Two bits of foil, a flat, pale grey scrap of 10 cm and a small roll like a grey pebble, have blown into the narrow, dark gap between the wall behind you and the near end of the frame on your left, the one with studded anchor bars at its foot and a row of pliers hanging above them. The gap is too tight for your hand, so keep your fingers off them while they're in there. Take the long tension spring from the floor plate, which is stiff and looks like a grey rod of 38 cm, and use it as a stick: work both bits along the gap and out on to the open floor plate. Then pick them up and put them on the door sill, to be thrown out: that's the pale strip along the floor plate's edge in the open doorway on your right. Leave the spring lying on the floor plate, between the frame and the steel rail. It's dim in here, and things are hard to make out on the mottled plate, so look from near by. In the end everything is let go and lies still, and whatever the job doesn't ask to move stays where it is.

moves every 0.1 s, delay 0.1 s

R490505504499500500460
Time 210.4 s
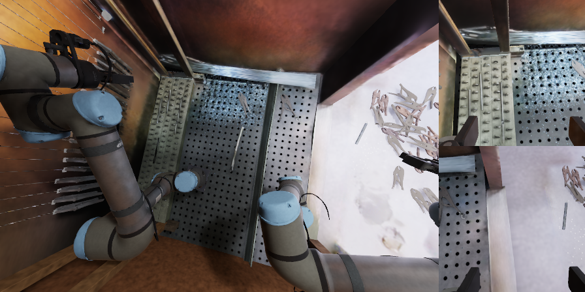C580 R660651257515588545596497473087 L397614332512587548597500475088

R480511508499500501460
R463520514498500501461
R454525517497499501477
R444530522496499501492
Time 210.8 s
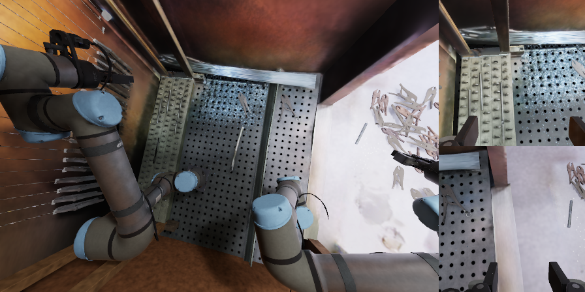C580 R651655260514589543596498473050 L397614332512587548597500475088

R441531523496499501500
R438532524496500502500
R438532523496499502500
R438533524496499502500
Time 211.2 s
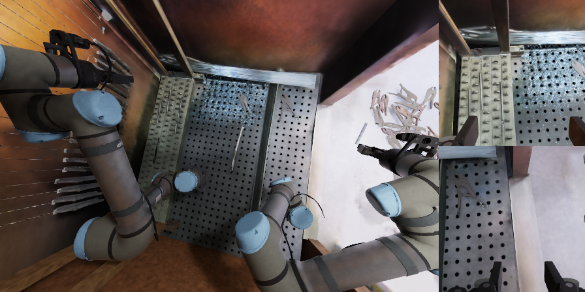C580 R630666268512591539597498474046 L397614332512587548597500475088

R438534524496499501500
R438534522496500501500
R438534520496500501500
R438535517497499501500
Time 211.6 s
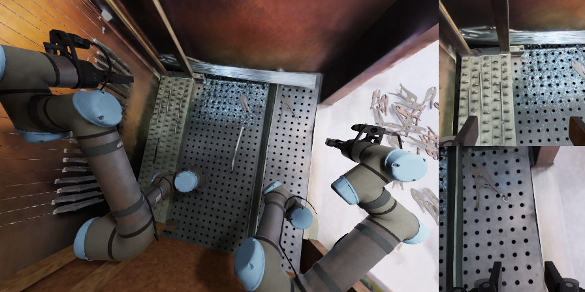C580 R608678277510593534597498475046 L397614332512587548597500475088

R437535515
R437536510
R436536507501500501500
R436538502502500501500
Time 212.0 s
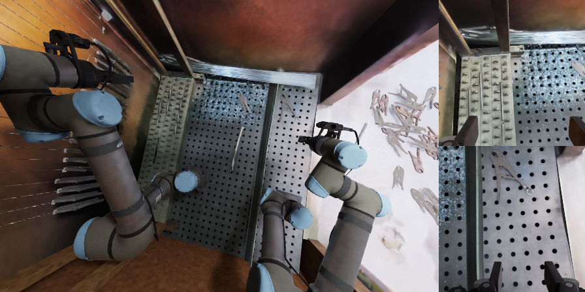C580 R585691281509594533597499476046 L397614332512587548597500475088

R436538499503500500500
R437538493504500499500
R438538490505500499500
R439538486506500499500
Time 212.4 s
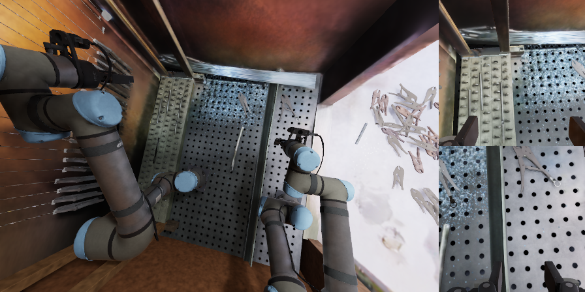C580 R562704281510593537597500476046 L397614332512587548597500475088

R439538484507500498500
R441537478508500498500
R442537475509501498500
R443537471510501498500
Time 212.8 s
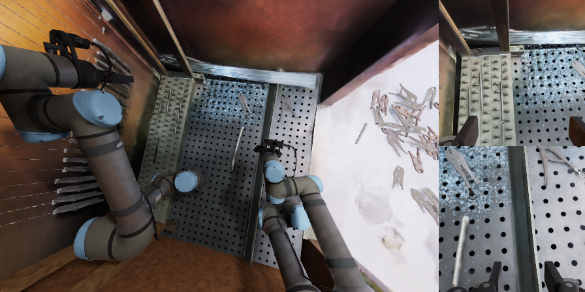C580 R543716275511589544597500476046 L397614332512587548597500475088

R443537470510501497500
R445537468511500497500
R446536468511500497500
R446537467511500497500
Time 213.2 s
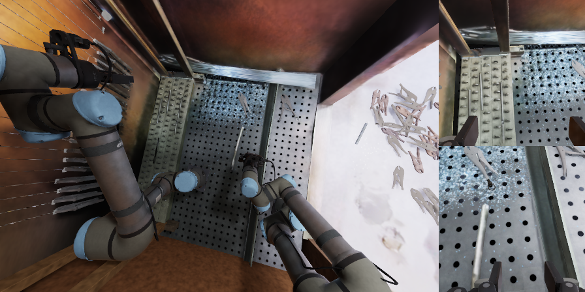C580 R520731263514581556597500475046 L397614332512587548597500475088

R445536467511501497500
R446537469511501497500
R449538471510501497500
R458544476508500497500
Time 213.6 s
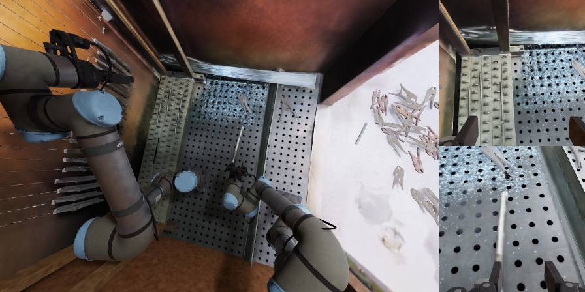C580 R501744252518572567597500474046 L397614332512587548597500475088

R466547480507500498500
R479551487505500499500
R485551491503500500500
R494543497
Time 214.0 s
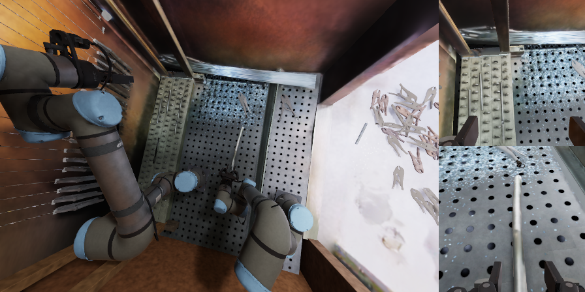C580 R490761245520566572596500474046 L397614332512587548597500475088

R496533498
R499517500
R499507500
hold
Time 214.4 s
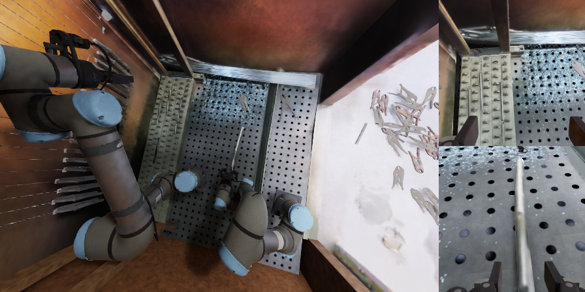C580 R489772244519566573597500474046 L397614332512587548597500475088

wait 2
R502505500499500500500
R504511499498500500500
R507521498496499501500
R508526498495499501500
R507526499496499501500
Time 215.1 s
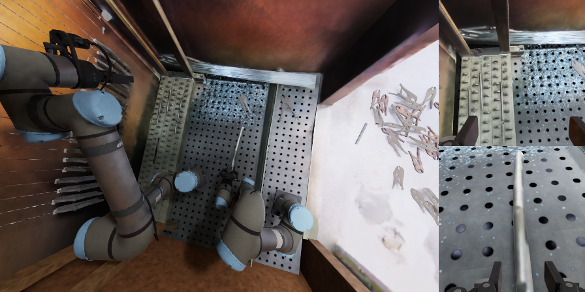C580 R490776244518568571597500474046 L397614332512587548597500475088

R505523499
R503519499499500500500
R501516500
R500509500
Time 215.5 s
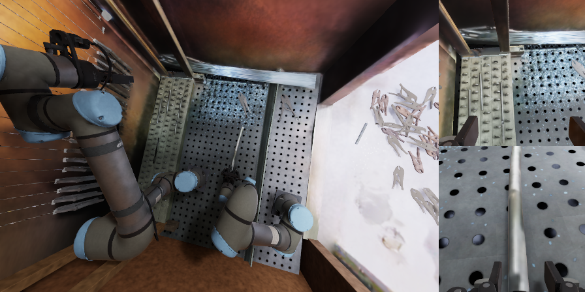C580 R491784243518570569597500475046 L397614332512587548597500475088

R500505500
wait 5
R500502500
R500502500
R500503500
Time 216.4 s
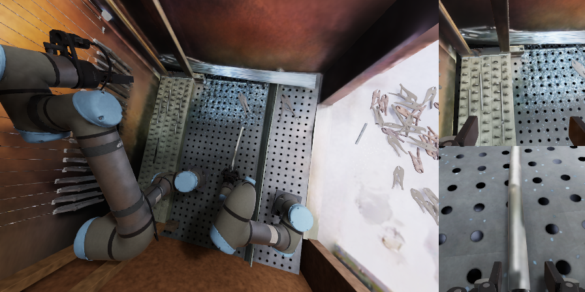C580 R491785243518570569597500475046 L397614332512587548597500475088

R500502500
R500502500
R500502500
R500503500
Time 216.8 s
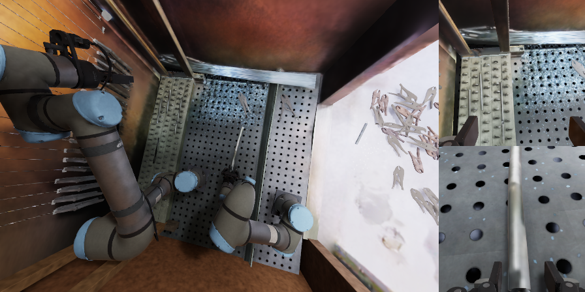C580 R491786243518570569597500475046 L397614332512587548597500475088

R500503500
R500502500
R501502500
R501502500
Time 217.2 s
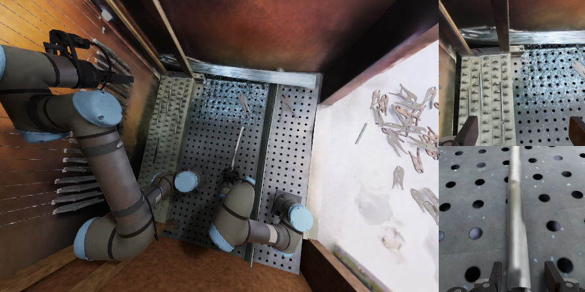C580 R491787243518570569597500475046 L397614332512587548597500475088

R500503500
R500500500
hold
R501499499
hold
R500498500
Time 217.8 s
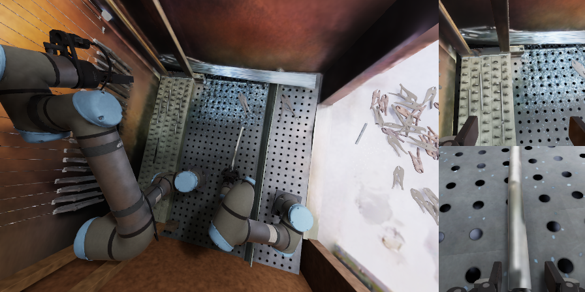C580 R491787244518570569597501475046 L397614332512587548597500475088

R500496501
R500496501
hold
hold
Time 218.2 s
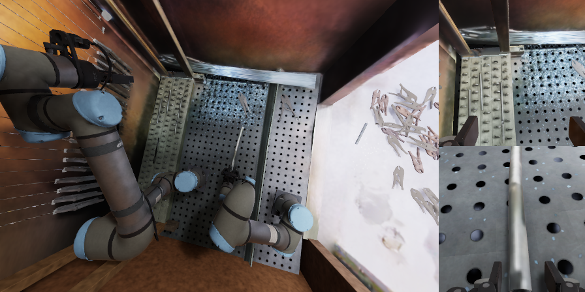C580 R491786244518570569597500475046 L397614332512587548597500475088

hold
R500500500501500500460
R500500500501500500460
R500500500501500500460
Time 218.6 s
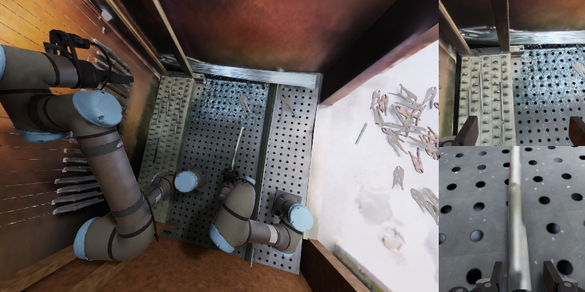C580 R491786244518570569597500475036 L397614332512587548597500475088

R500501499500500500471
R500501499500500500477
R500501499500500501477
R500501500500500500477
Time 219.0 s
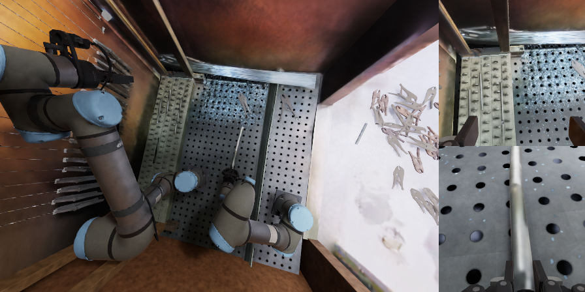C580 R491786244518570569597501475022 L397614332512587548597500475088

hold
hold
hold
hold
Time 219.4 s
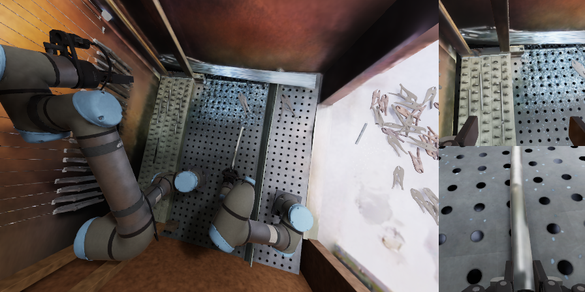C580 R491786244518570569597501475022 L397614332512587548597500475088

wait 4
R501491500
R502482500499500501490
R503464502498499501490
R504454503
R504443503496499501490
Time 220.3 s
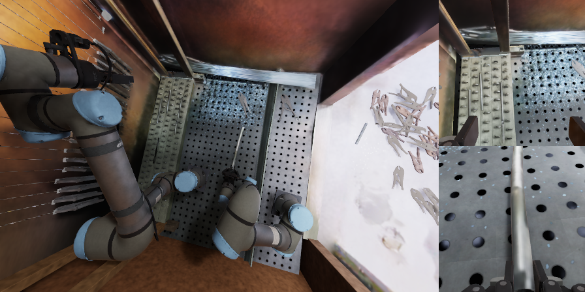C580 R492779244517571568597500475022 L397614332512587548597500475088

R504441502495499502490
R503438501490499504490
R502438499488499505490
R501437496482499507490
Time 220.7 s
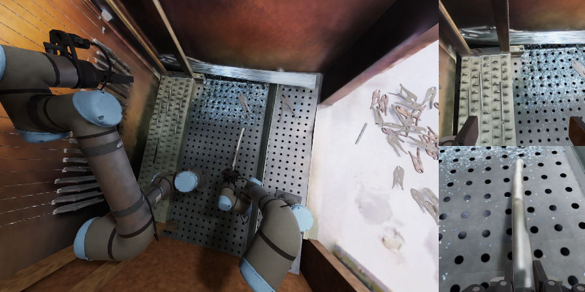C580 R493758244514577562597501477022 L397614332512587548597500475088

R500436494479499507490
R498436492475499508490
R497436490474499508490
R497441483473499509490
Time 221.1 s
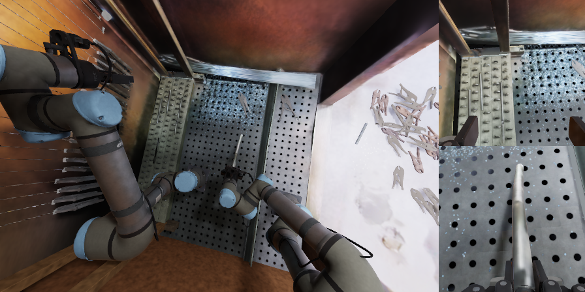C580 R493736241507592538597502477022 L397614332512587548597500475088

R496444478474498509490
R493450469474497509490
R491452464474497509490
R485462453478497507490
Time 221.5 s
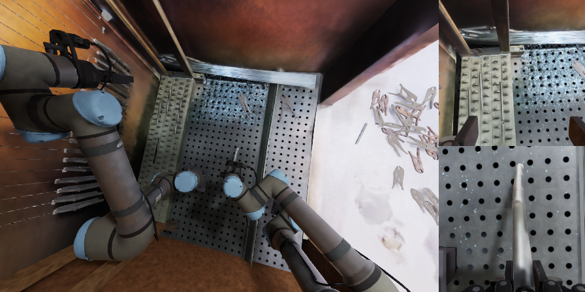C580 R492717232496600505598505479022 L397614332512587548597500475088

R480469447483497506490
R474480439489497505490
R472485437492498505490
R471489434493499504490
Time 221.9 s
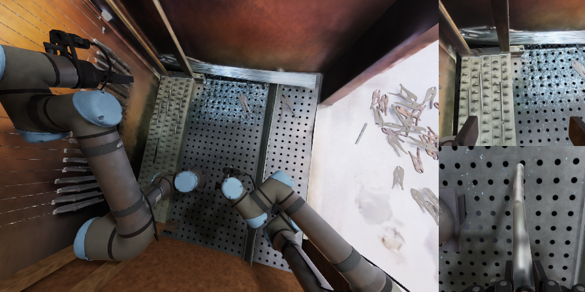C580 R485707212489598483598507481022 L397614332512587548597500475088

R471489435493499504490
R471488435494499504490
R471489435494498504490
R470490435494498504490
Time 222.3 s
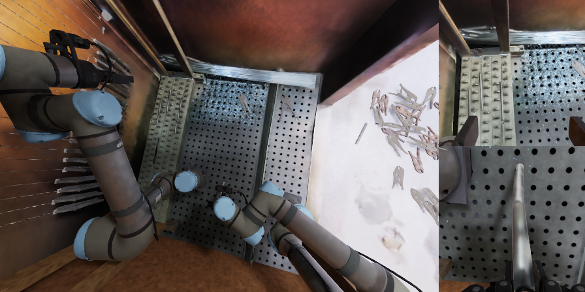C580 R476703191486596476598510481022 L397614332512587548597500475088

R470490435493498504490
R472493435495499506490
R474496434495499508490
R478503434497499511490
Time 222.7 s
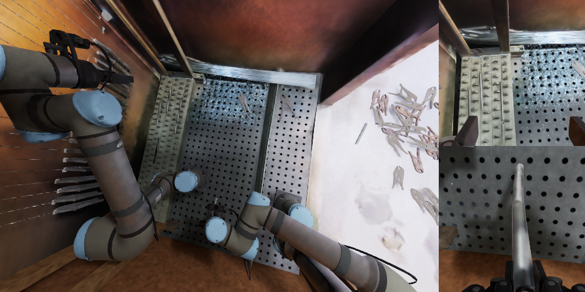C580 R465700165480592467597514483022 L397614332512587548597500475088

R481508434497498512490
R485515436499498515490
R487518437500499517490
R491524439501499519490
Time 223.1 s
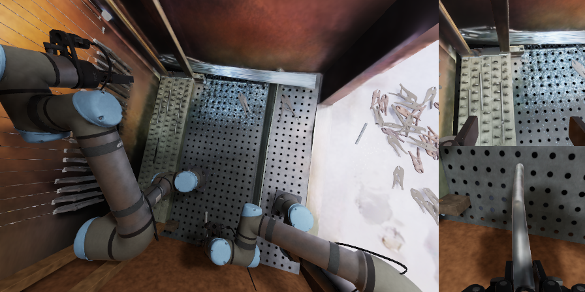C580 R458703141467587464594530484022 L397614332512587548597500475088

R494526441502500521490
R497531445503500522490
R499532446504500523490
R499532449504500522490
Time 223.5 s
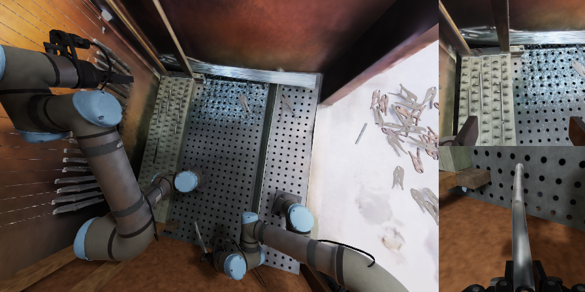C580 R456712120445576466583554486022 L397614332512587548597500475088

R500530451504500521490
R500524462503500517490
R501519471502500513490
R500509486501500507490
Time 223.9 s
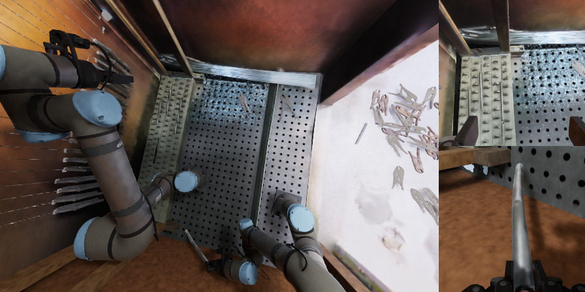C580 R456723104428562469568573489022 L397614332512587548597500475088

R500503493
hold
hold
hold
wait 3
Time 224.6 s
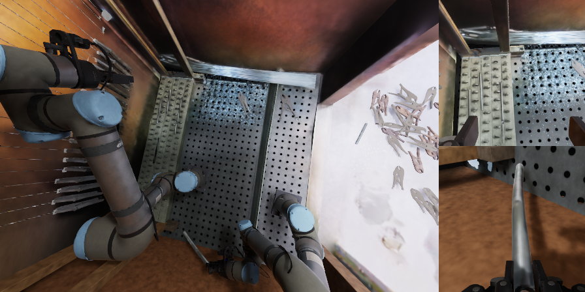C580 R456725102426560469565575489022 L397614332512587548597500475088

hold
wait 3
R491506500500499502490
R482511501501499504490
R466522501502498507490
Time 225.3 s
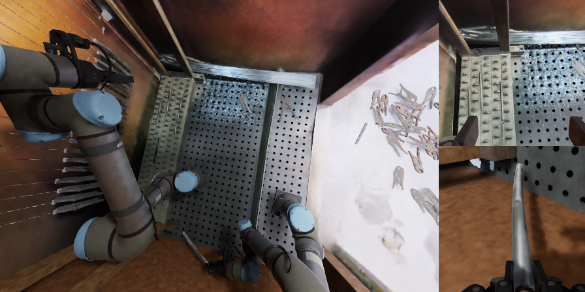C580 R455725102425558469563577489022 L397614332512587548597500475088

R457528502503497509490
R445535502503496512490
R441538502503495513490
R439538502503496513490
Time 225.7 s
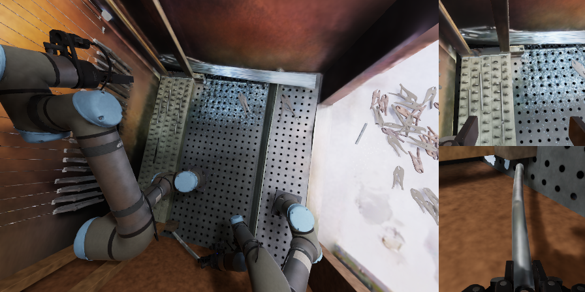C580 R438734102419549468553584494022 L397614332512587548597500475088

R439537503503496512490
R441527505502497508490
R441520508502498505490
R453515508
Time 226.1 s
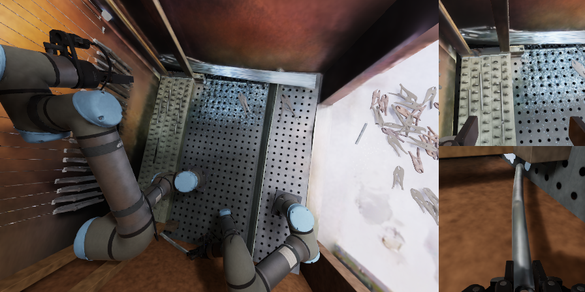C580 R419745102415539465542591499022 L397614332512587548597500475088

R464517507
R485519504
R496520502
R516515498
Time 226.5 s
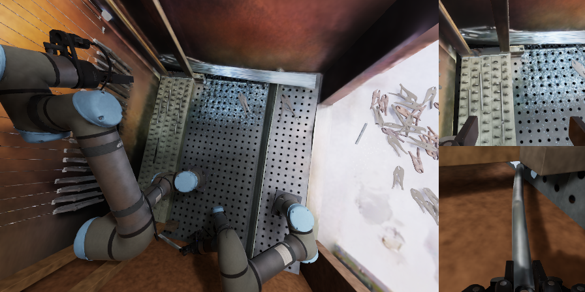C580 R405749104414538465540592500022 L397614332512587548597500475088

R527508496
R537503494
R537501494
R537500493
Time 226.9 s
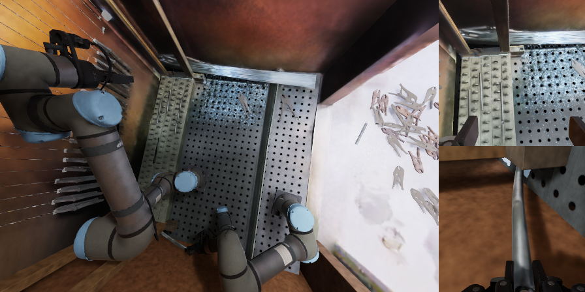C580 R414753103414538465540592500022 L397614332512587548597500475088

R537500494
R537499494
R537500494
R538496494499500498490
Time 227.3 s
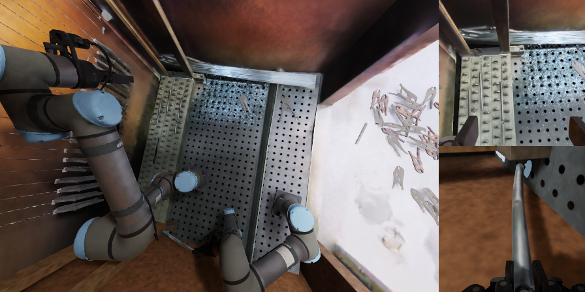C580 R427753101414538465540592500022 L397614332512587548597500475088

R538493494499500496490
R538488495499500494490
R537486496499500494490
R538487498499500494490
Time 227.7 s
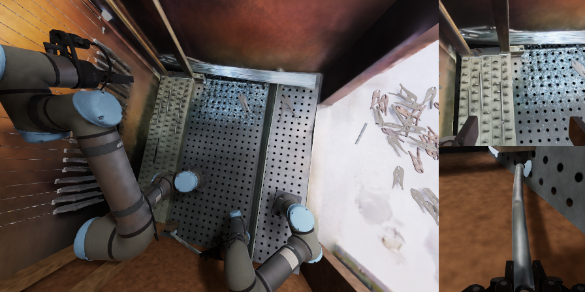C580 R441750099416541465544590500022 L397614332512587548597500475088

R539490500499500495490
R540493502499500496490
R540495504
R540496505499501498490
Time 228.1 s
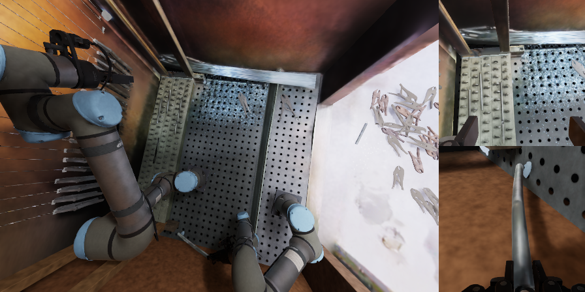C580 R455746099419546464549587498022 L397614332512587548597500475088

R540496505
R540497505500503498490
R540498504500504499490
R540499502500507499490
